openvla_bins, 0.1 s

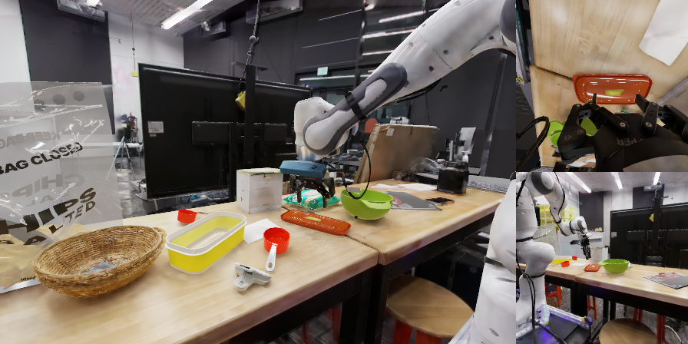R 184 111 808, 12 93 35, -81 -12 57, 88. Camera 323, 3 -98 -18

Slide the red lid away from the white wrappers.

135 128 133 129 129 128 255
